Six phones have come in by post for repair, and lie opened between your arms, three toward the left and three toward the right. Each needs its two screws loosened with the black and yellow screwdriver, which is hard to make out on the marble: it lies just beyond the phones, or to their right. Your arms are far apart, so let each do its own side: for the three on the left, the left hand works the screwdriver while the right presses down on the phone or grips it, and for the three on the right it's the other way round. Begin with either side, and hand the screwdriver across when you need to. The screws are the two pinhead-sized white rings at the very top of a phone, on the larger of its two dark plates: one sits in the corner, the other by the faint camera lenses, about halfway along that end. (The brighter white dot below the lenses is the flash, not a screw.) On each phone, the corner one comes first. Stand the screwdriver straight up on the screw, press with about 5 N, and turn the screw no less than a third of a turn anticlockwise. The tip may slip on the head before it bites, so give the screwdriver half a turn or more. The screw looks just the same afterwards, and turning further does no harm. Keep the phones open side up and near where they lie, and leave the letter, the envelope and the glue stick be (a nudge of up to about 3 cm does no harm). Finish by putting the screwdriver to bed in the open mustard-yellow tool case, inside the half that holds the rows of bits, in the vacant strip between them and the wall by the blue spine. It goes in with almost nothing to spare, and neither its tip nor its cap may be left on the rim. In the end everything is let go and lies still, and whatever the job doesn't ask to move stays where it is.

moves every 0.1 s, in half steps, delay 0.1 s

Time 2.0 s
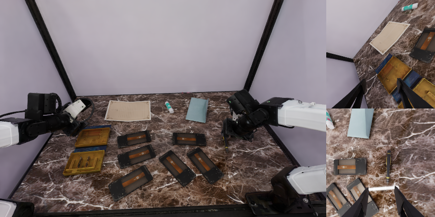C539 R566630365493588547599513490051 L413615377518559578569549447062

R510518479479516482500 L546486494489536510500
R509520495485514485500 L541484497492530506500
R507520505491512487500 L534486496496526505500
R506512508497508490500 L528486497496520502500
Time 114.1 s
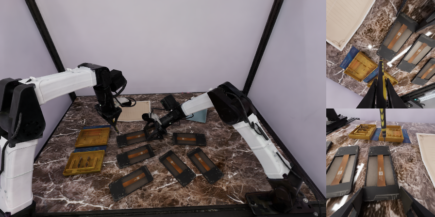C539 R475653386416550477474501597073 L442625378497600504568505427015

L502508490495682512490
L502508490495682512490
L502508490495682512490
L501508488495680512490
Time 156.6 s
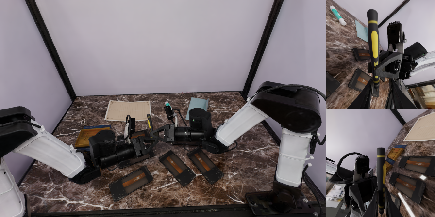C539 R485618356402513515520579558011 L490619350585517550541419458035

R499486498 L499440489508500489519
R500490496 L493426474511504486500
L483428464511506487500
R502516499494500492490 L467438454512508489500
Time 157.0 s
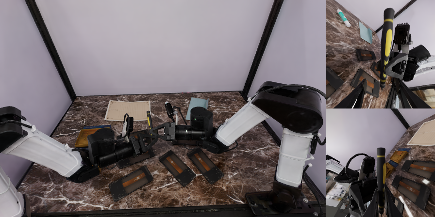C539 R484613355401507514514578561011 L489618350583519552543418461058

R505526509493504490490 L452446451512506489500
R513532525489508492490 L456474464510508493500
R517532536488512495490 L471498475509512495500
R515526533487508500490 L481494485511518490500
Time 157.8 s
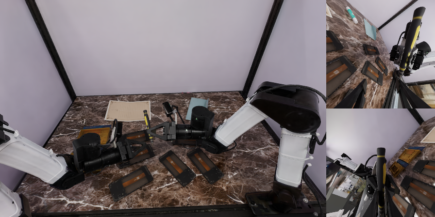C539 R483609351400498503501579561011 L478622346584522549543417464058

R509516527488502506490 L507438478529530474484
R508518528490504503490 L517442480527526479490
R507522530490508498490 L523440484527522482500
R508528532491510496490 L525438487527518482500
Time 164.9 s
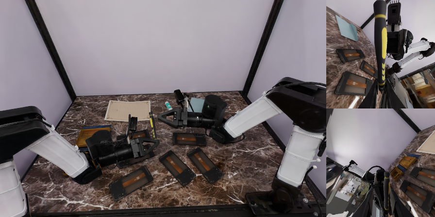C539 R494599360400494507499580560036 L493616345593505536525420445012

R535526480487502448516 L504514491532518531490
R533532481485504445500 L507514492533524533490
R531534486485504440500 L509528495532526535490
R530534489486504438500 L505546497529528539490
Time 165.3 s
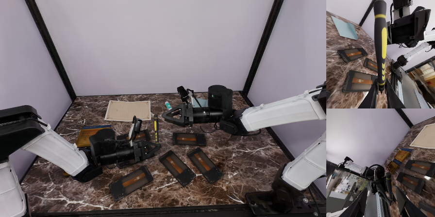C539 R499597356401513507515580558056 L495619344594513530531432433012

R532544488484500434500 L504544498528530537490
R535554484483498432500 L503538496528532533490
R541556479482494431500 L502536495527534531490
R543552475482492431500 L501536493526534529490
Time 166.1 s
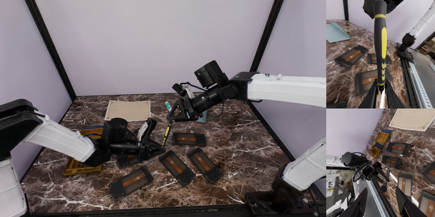C539 R506599355422562501553566554056 L499625344594531512523464410012

R550526458482476439500 L497540490518536518490
R548526457482476444500 L496536488516534514490
R541532458482478453500 L495530487511530512490
R535534459483480459500 L492524489507526510490
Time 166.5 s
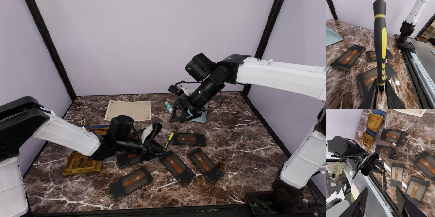C539 R509600353439579491561554557056 L500629344593537502512476404012

R525532467487488471500 L491518491502518508490
R515528472492492480500 L489514492498512505490
R509522478494496488500 L489514492496508505490
R503522480495498491500 L490512494493506504490
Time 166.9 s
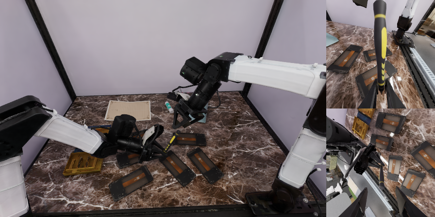C539 R512604350449585484564549559056 L500631343592540498505481402012

R503520485494498492500 L491510496493506504490
R504520487494500492500 L492508497493504504490
R505518488494500492500 L495504498
R505518488494500492500
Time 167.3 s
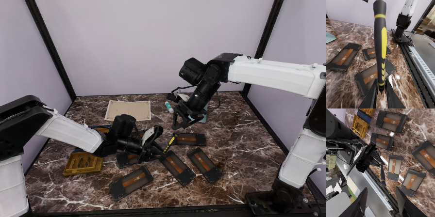C539 R511604349450585484564549560056 L499632343591541495504479402012

R505518488494500492500
R505518488494500492500
R506518490495500494500
R507514492495500494500
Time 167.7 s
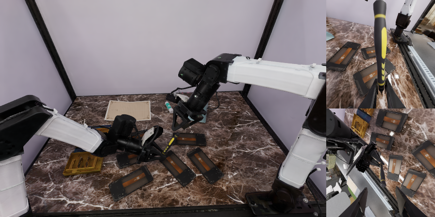C539 R511605349451585483564549560056 L499632342591541493503478402012

R506508495495502496500
R503502496
hold
hold
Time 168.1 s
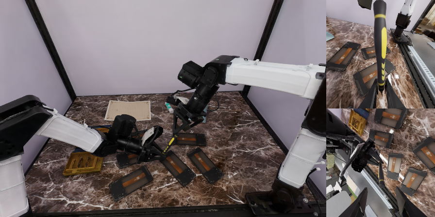C539 R512606348453586481565548559056 L499632342591541493503478402012

hold
hold
hold
R491516496
R482532491499500503500
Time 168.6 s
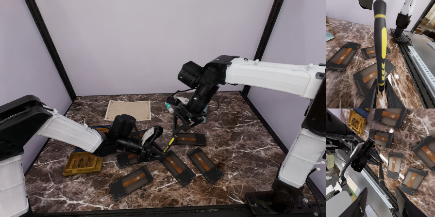C539 R512607348453586481565548558056 L499632342591541493503478402012

R480534492
R474532498501500506494
R469524505503502510494
R469526505503502510500
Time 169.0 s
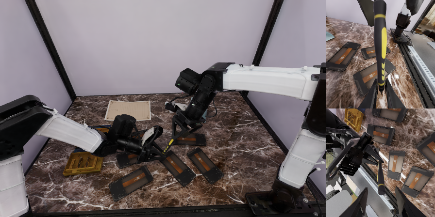C539 R511612345454587479566548558053 L499632342591541493503478402012

R473522505502500508500
R476516506502500508492
R476514506502500508492
R479514502502500508495
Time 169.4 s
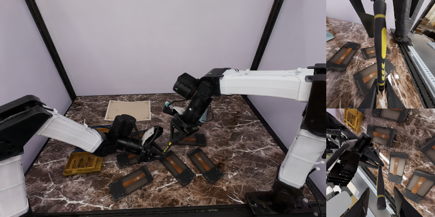C539 R509615345453586480565549558046 L499632342591541493503478402012

R478516500501500506500
R481512503501500506500
R482508505501500506487
R484508504501500506487
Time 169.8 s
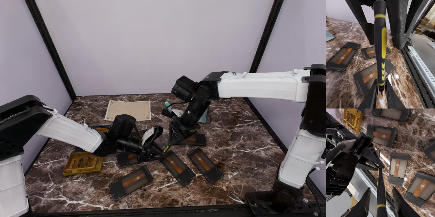C539 R507618344452586480565550558041 L499632342591541494503478402012

R486506503501500506492
R488504502
R488502504
R490500503
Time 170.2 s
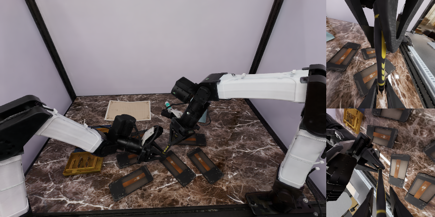C539 R507619344452585480565550557031 L499632342591541494503478402012

R490500503
R492500502
R494500501
R496500500
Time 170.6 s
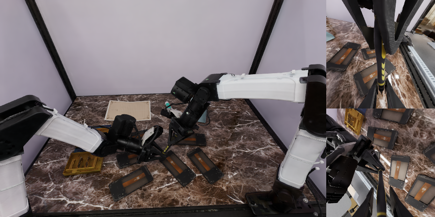C539 R506619345451585481564550558031 L499632342591541494503478402012

hold
hold
hold
hold
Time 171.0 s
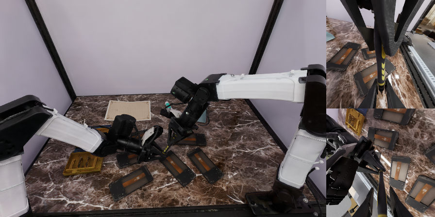C539 R505619345450585481564551558031 L499632342591541494503478402012

hold
hold
R502500499500500500470
R502500499500500500470
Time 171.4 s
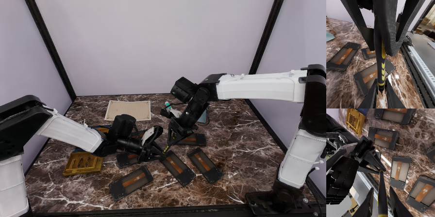C539 R505619345450584481564551558024 L499632342591541494503478402012

R502500499500500500485
R500498500500500500486
R502498499500500500486
R502498499500500500486
L500500500500500500522
L500500500500500500522
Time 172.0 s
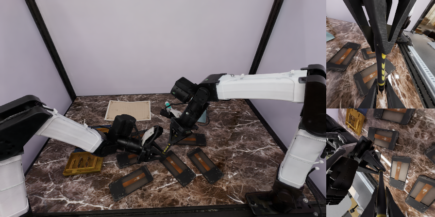C539 R505619345450584481564551558015 L499632342591541494503478402012

L500500500500500500519
hold
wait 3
R498496501478536491490 L485474501503500496500
R498498501458572484490 L471448504508500494500
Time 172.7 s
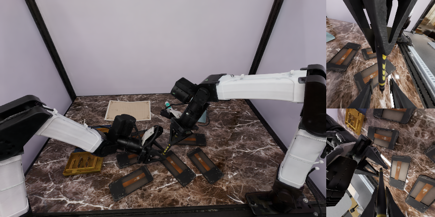C539 R505619345450585480565551557015 L499632342591541494503479402032

R498496501457574482490 L468446503508500494500
R498496501444594479490 L456456498504502498500
R498496501435608475490 L447488489496506509500
R498496501423628470490 L446538487483508524500
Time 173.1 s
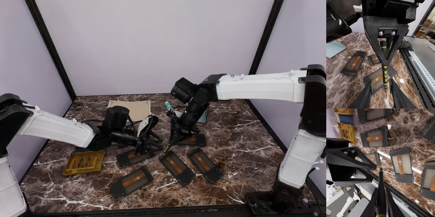C539 R505619344451585480583553519015 L496621346593536500505485401032

R499496503418638468490 L451566487476508533500
R504500491440606468490 L470566491475512538500
R510502479465570467490 L488556495476512540500
R520506460487538462490 L497556499476514544500
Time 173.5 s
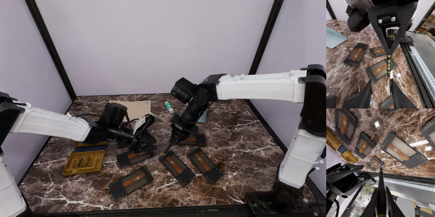C539 R505619344452585480583537457015 L491624349589546497507481402032

R529508451501522454490 L494564497473514548500
R534506453513514451490 L494570492473514552500
R537504458519512450490 L494572488473514552500
R541508463525510449490 L494570480474514550484
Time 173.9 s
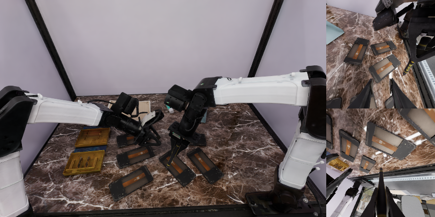C539 R507621333467592479584519450015 L495626355580559491507476403032

R546512463530508449490 L496566475475516547484
R548514466535508450490 L501562468477516543490
R546514472537506454490 L503556467478516541500
R539508489533508463490 L497550463482514534500
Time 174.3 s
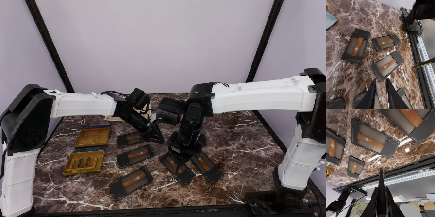C539 R511622323486598488588507452015 L498630358569571484507471404017

R527510509526508475490 L496548466481514533500
R518514522519510484490 L497550468481514533500
R513518525515508490490 L500550470483514532500
R512524523513506491490 L498552465482514530500
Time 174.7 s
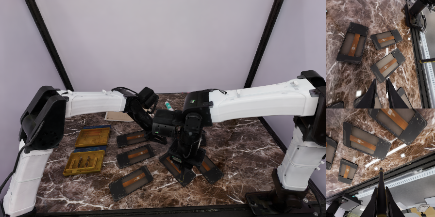C539 R514624320495600496588502452015 L501632359561577480507469405017

R511522521511504492490 L488548459484512526500
R510522520511504490490 L484546461484510522500
R508520520511504492490 L483544464485508519500
R510520520511504492490 L486540469486508516500
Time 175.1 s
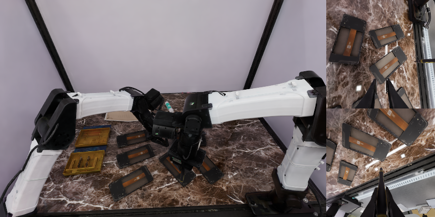C539 R514625320496600496587502452015 L502635358554580476507467406017

R512516519511504492490 L489542470487508514500
R512512519510504493490 L488544468487508514500
R510510520510504493490 L488540468487506514500
R510510520510504493490 L488536468488506511500
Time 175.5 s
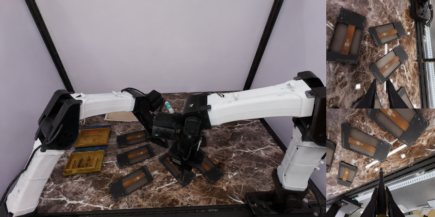C539 R514626320496600497587502451015 L502638357552581474507465406017

R512510519509502491490 L489530470489506510500
R510510515509502491490 L491528469489506510500
R510508511505502493490 L491528469489506510500
R508504507504502495490 L491528469489506510500
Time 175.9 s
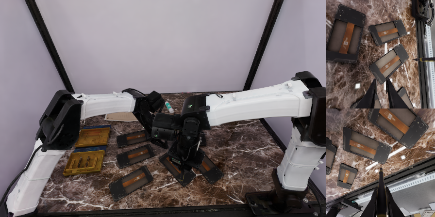C539 R514627322498600500587502451015 L501639357551582474508465407017

R506500503 L491526473491506509500
R507498501 L492520480492504506500
R504498498 L492512489496502505500
R504498498 L495504494
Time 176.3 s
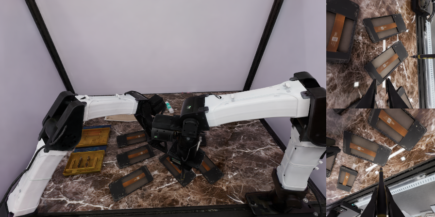C539 R515628323499600502587502450015 L501641354548582470507462408017

R504498498 L496502497
hold
hold
R499496498
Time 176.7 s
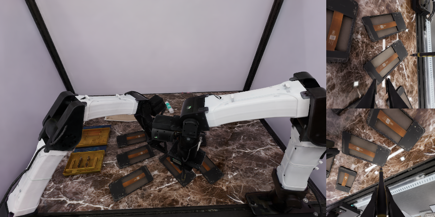C539 R516628323500600502587501450015 L501642354547582469507462408017

R497496499
R497496499
R497496499
R497496499
R498498501 L500504500500500500490
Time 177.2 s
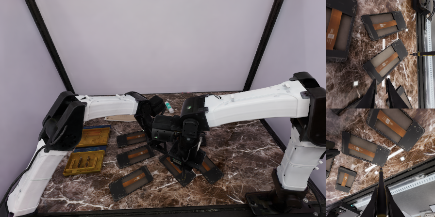C539 R516628322500600502587501450015 L500642353547583469507461408017

L500510500498500501490
R497500504500500500490 L499518498496500502495
R497502504 L499524498495500503500
R497504504499500498490 L496530497496500505500
